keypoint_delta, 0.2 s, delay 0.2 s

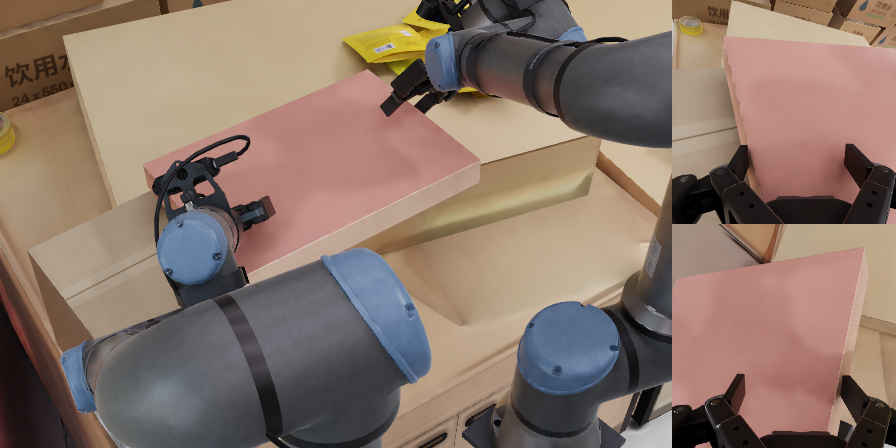R 99 991 1212, -64 77 -8, 57 54 61, 88. L -155 1003 985, 1 64 77, 92 -31 24, 88. Camera 1311, 0 71 70, 100 0 0

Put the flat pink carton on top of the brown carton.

R472498489503503500496498496 L480497488499499501499499501
